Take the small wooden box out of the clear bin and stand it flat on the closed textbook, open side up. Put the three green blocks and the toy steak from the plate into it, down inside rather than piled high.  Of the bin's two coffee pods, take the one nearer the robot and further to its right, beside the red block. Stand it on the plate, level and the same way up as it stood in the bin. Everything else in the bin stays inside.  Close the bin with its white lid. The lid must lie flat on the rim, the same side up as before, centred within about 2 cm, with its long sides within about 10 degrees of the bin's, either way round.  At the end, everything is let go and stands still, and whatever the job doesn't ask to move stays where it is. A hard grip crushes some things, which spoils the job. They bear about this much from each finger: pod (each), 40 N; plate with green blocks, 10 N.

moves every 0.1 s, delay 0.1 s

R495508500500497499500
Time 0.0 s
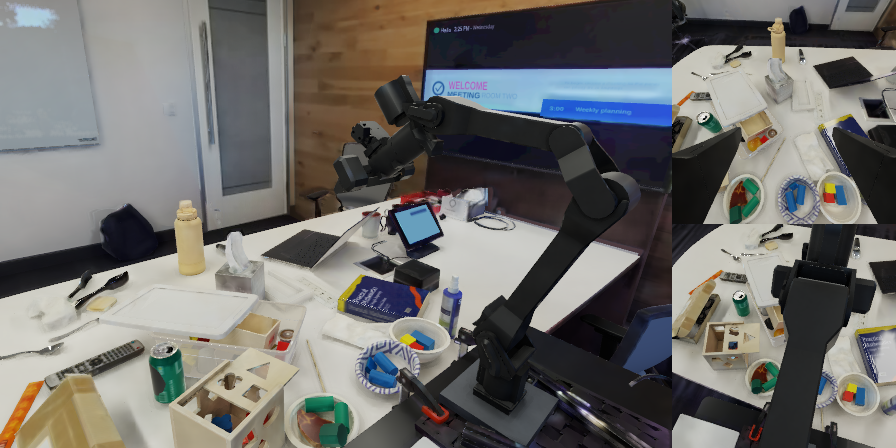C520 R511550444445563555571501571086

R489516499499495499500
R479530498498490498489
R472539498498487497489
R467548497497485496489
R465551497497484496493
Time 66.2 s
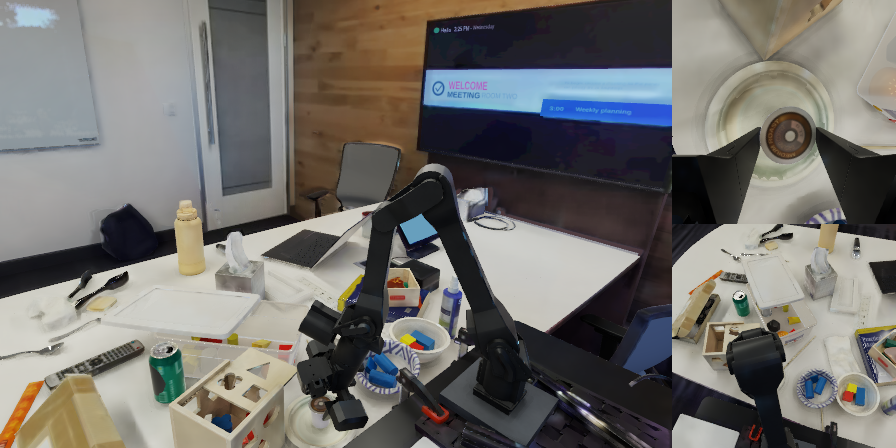C520 R499653403468594511463476590048

R500503500
R501504500
R500505500
R501505500
R500505500
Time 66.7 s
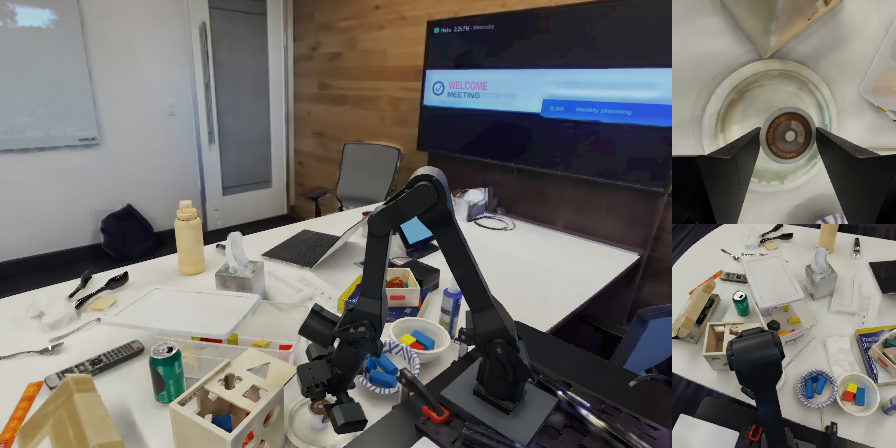C520 R498655403468594511463476590048

R500500500
R500500500
R500500500
hold
hold
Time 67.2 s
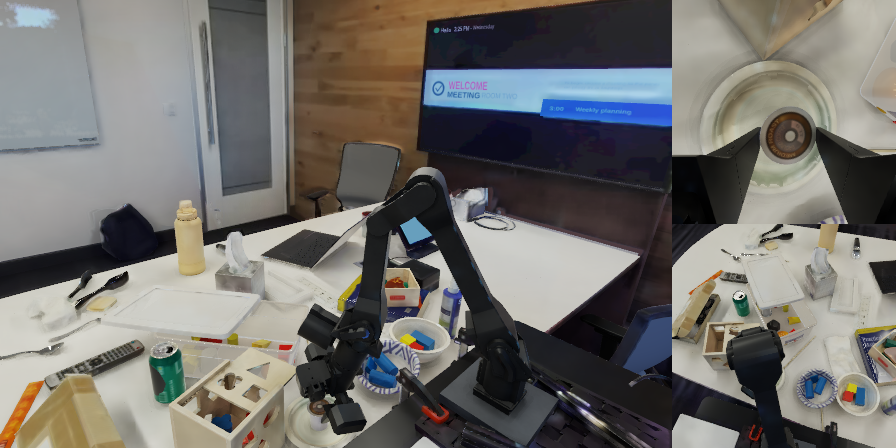C520 R498655403467594511463476590048

R504492498500500500517
R506482497500500500517
R507474497500500500511
R507471497
R504460500
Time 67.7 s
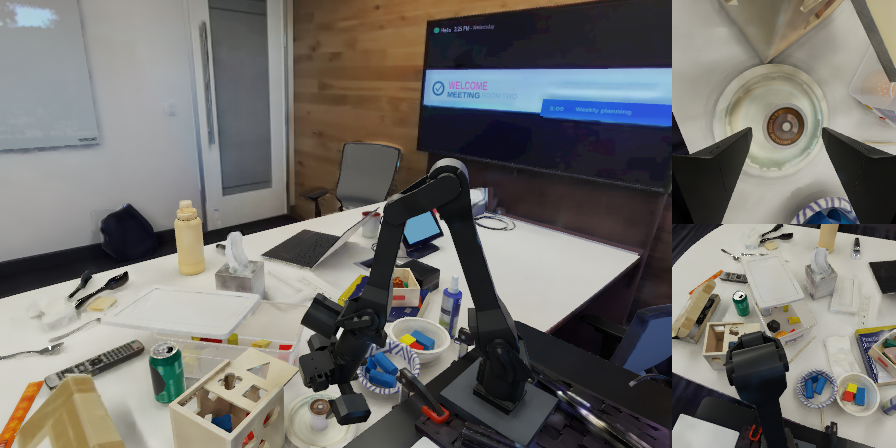C520 R500647403467594512463476590066

R500450503499501501500
R481452520497509505500
R466460536495515508500
R456467545494518510506
R456473547493517510506
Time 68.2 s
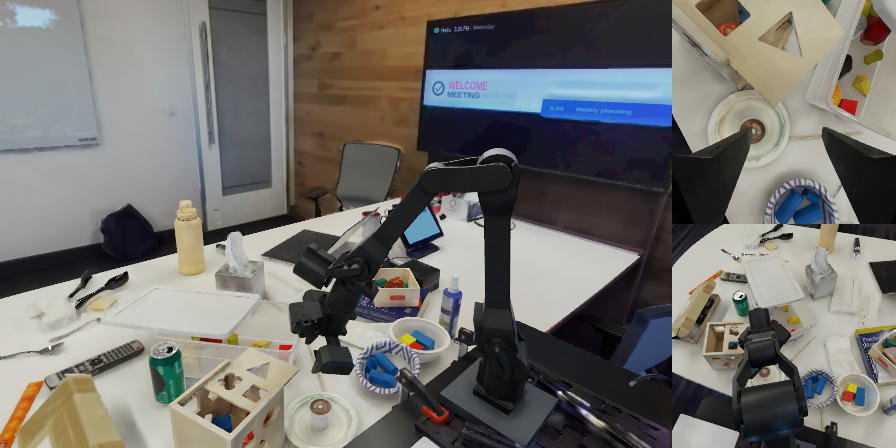C520 R491626412462592513478478595067

R454478548493515511508
R453480548493514511500
R451486549493513511500
R449490551493512512500
R448496552493511512500
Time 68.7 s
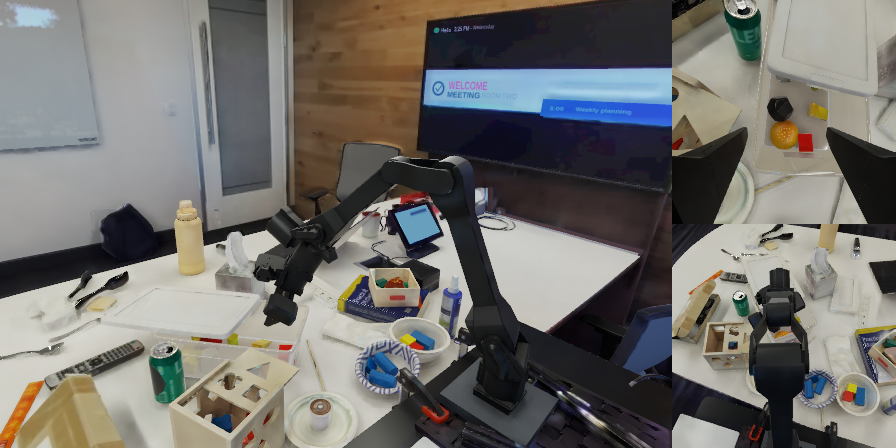C520 R467618437449585514507488599075

R448499553493511512500
R450502551493510512500
R452504548494508511500
R460509534496505507500
R467513521497503504500
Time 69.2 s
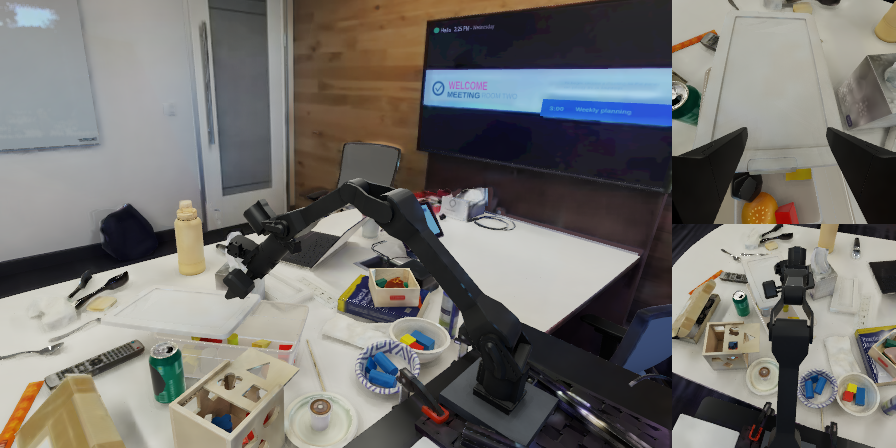C520 R442620462436576515526502597075

R476514509
R483512504
R490507502
R493505502
R497502501
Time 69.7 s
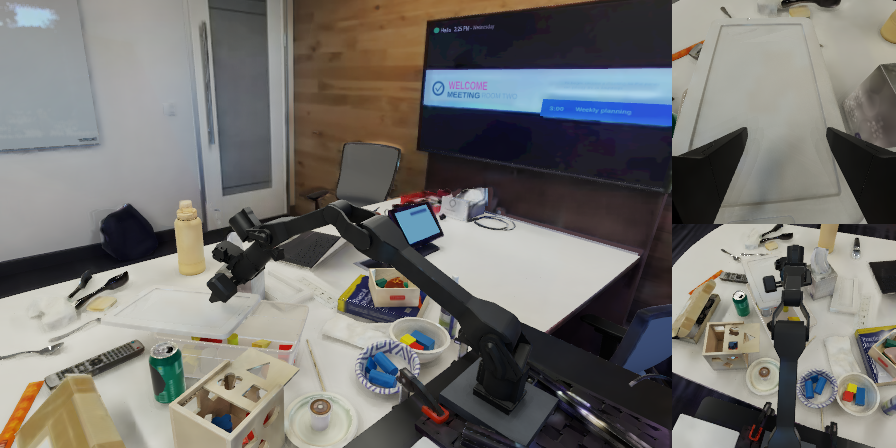C520 R432627465435575514527505596075

hold
hold
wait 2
R500502500
R500504501
R500505500
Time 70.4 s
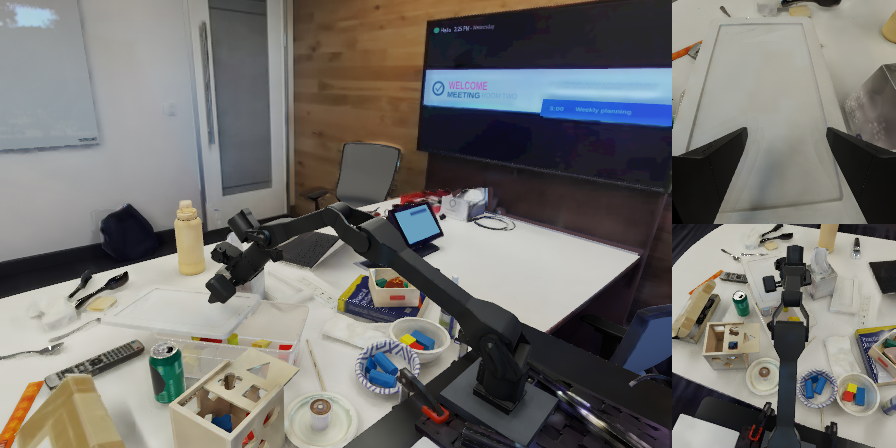C520 R431627466435575514527505596075

R500506500
R500504500
R500504500
R500505500
R500505500
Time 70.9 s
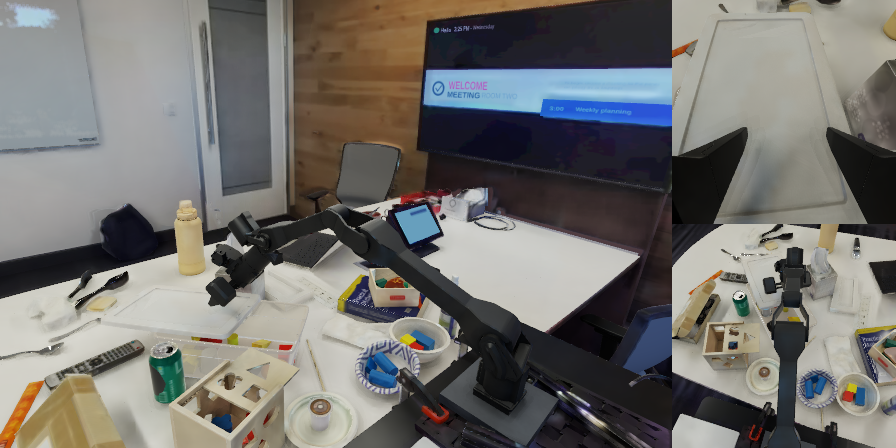C520 R431629466435575514527505596075

R500504500
R500505500
R500505500
R500505500
R500505500
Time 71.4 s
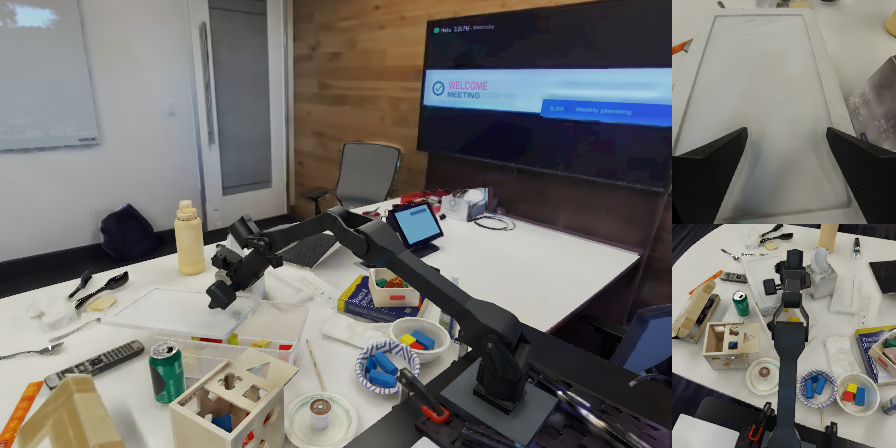C520 R431631466435575514527505596075

R500505500
R500505500
R501507499
R501508499
R500500500
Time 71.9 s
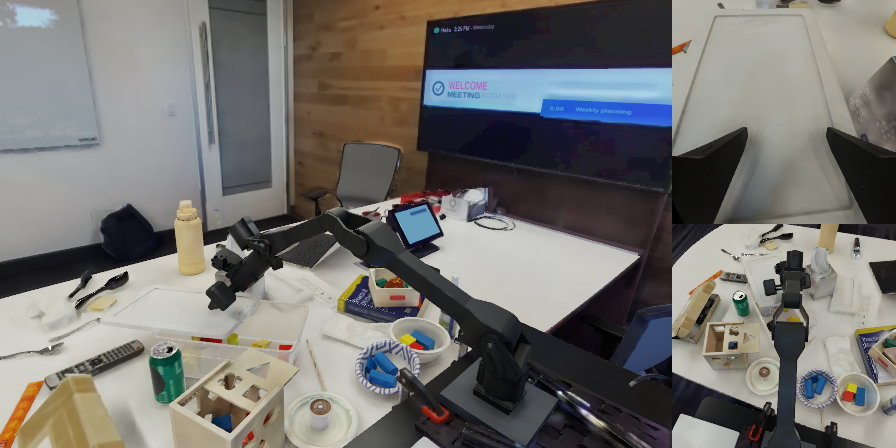C520 R431632466434574515527505596075

R500500500500500500500
R501502500
R501503499
R501502500
R501503500
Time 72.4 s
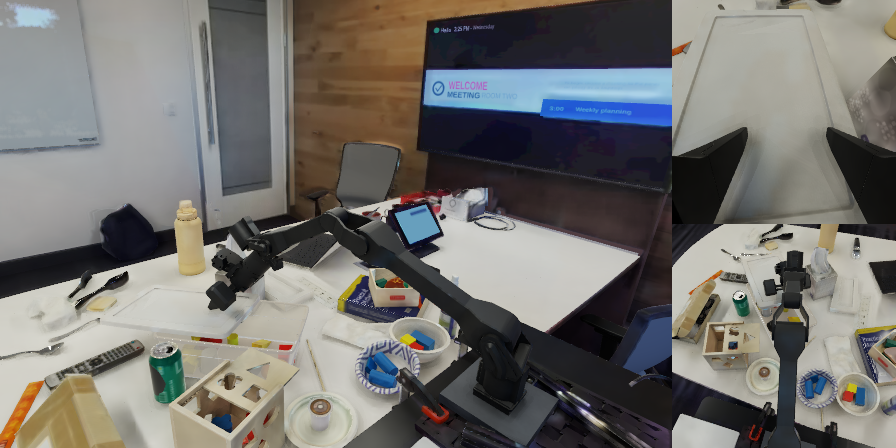C520 R431632466434573515527505596075

R502505499
R503506499499500498500
R506505498
R510503499500499498500
R517504500500499497500
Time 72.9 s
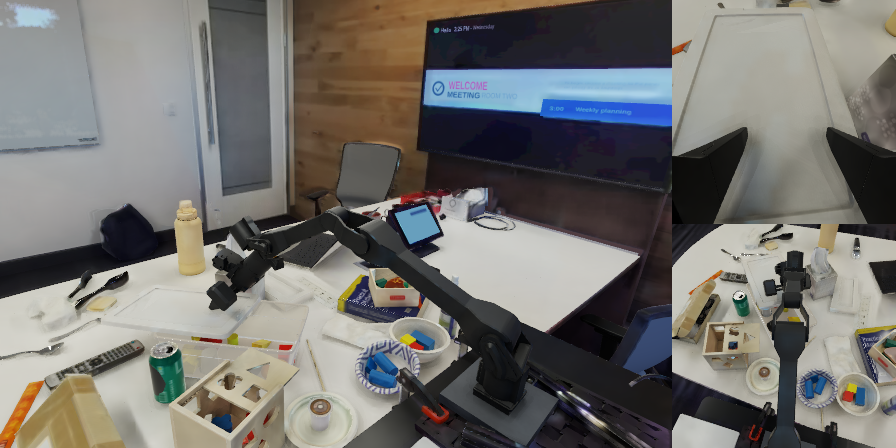C520 R432632465434574515527505596075

R521504500499498497500
R525505500499498497500
R525504499499499497500
R525503497499499497500
R525505497499498496500
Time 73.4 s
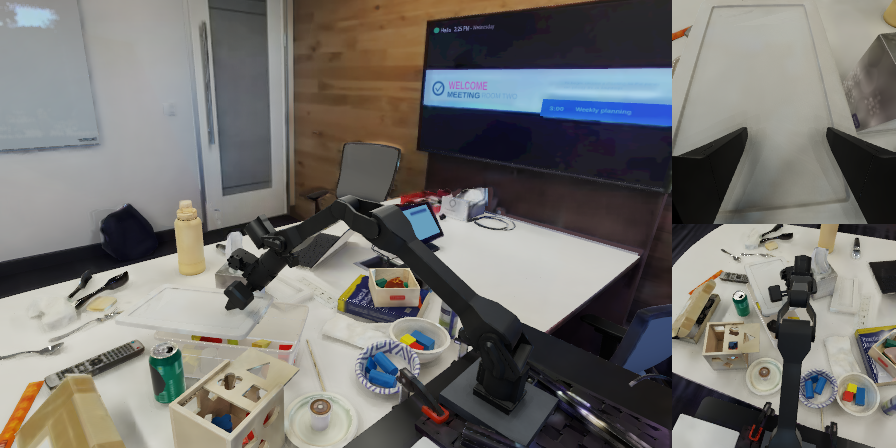C520 R442631465436576512525505597075

R524504496500498497500
R525504496500498497500
R525504495499498497500
R525504495499498497500
R525503495499498497500
